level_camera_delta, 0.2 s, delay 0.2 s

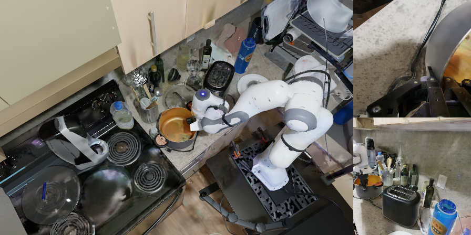R 125 1298 615, 0 100 0, -100 0 -9, 4. Camera 1344, 1 89 46, 100 -1 0

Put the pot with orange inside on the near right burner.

R511437459499492500496
